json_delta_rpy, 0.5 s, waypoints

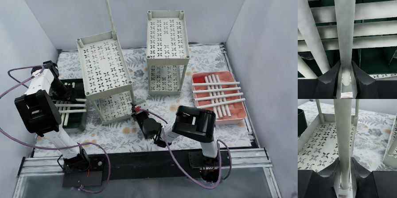R 261 51 128, 92 39 6, 39 -92 0, 15. L 317 370 90, 0 -1 -100, 100 -8 0, 14. Camera -173 -25 929, 49 0 -87, -4 -100 -2

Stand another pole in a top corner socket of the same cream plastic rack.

{"right": {"grip": 0.00}, "left": {"position": {"x": 16.7, "y": -15.9, "z": 138.2}, "rotation": {"roll": 23.5, "pitch": -2.5, "yaw": -22.5}, "grip": 0.00}}
